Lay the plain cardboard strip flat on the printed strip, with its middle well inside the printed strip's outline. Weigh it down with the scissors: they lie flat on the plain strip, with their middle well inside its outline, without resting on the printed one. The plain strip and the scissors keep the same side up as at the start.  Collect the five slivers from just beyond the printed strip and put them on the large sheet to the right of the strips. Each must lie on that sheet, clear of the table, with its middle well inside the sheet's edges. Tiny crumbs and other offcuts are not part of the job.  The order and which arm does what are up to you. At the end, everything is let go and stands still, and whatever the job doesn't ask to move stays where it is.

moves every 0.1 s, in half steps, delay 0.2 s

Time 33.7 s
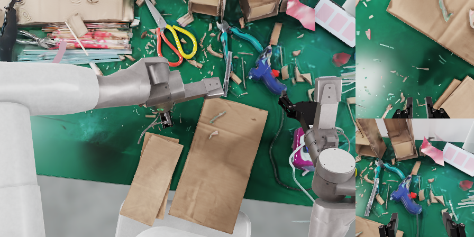C575 R572739329497559581600501502070e570731203 L487775324500600499527500404020e430658300

L481500505502506500500
L483502505500508500500
L483502507500508500500
L485500507
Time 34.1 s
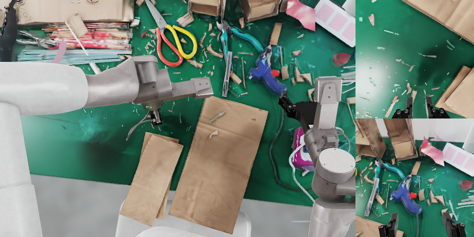C575 R572739329497559581600501502070e570731203 L482776325500600500522500402020e427656300

L485500507500506500500e481506497
L487502504500506500500e479510496
L490504500500504498500
L494502499
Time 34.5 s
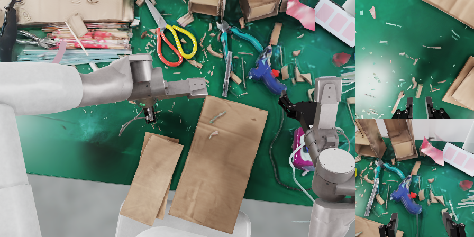C575 R572739329497559581600501502070e570731203 L479776326499600500519500402020e425656299

hold
hold
hold
hold
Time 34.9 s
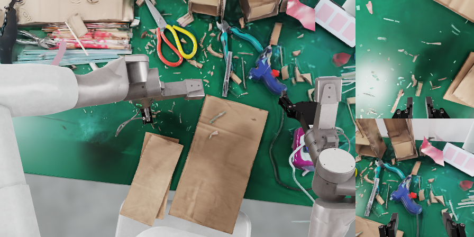C575 R572739329497559581600501502070e570731203 L478776326500600500516500401020e424656299

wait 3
L498504500500512500496
L496508501500524500500
L494514499500526500500
L496518501500524502500e494520499
L496512501500514502500e486528498
L503514495
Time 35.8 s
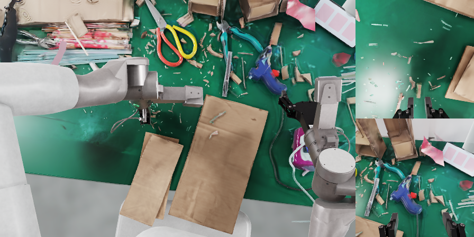C575 R572739329497559581600501502070e570731203 L477778327499600501498501400017e424656299

L502514498
L500516498
L502514500e491526497
L502514498e489528498
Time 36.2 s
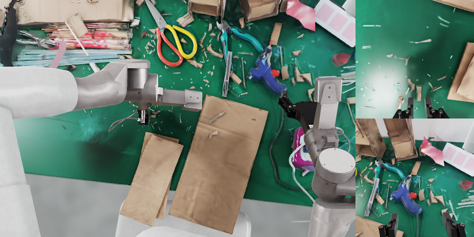C575 R572739329497559581600501502070e570731203 L477781326500600500498500400017e423660299

L503510495498498498493
L502508498498498500493
L502508498500500500486
L500506500500500500489
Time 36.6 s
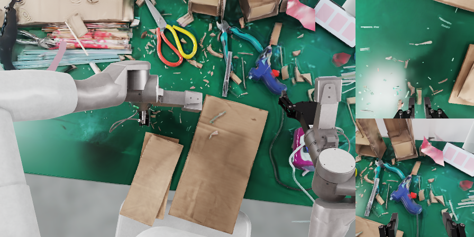C575 R572739329497559581600501502070e570731203 L478782326500600500498500400011e422663299

L500504498500500500495
L500504498500500500495
L500504498500500500495
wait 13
L500494498
L500484498
L524474488500504500495
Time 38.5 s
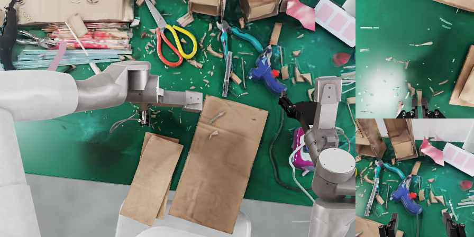C575 R572739329497559581600501502070e570731203 L478782326500600500498500400006e422663299

L549468477500506500495
L552474475500506498495
L554484474500506500495
L560490469
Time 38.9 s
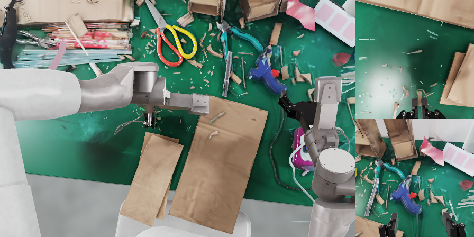C575 R572739329497559581600501502070e570731203 L484777322500600500495500400006e425661299

L573492463500506498495
L548496473
L548500471
L557502468500504500495
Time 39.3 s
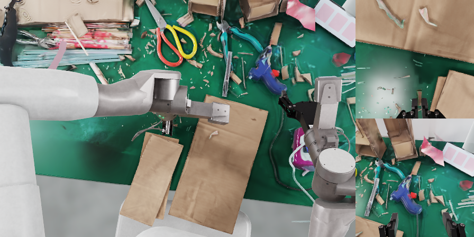C575 R572739329497559581600501502070e570731203 L495775317500600500492500400006e431663301

L570502459498506500495
L546500476e545498504
L541504479500502500495e543494503
L538504485502504500495
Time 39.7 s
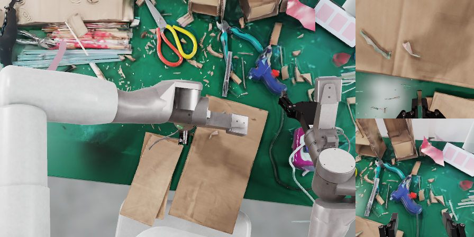C575 R572739329497559581600501502070e570731203 L506776310500600499490499401006e439665301

L539506481
L531506482
L526504485500502500495e532494498
L520506488e532488498
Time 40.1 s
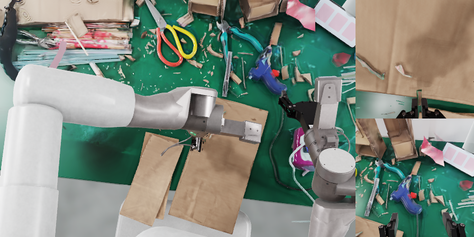C575 R572739329497559581600501502070e570731203 L513777307500600500488500401006e446665301

L514508498
L510510498502502502495
L511510494
L511510492
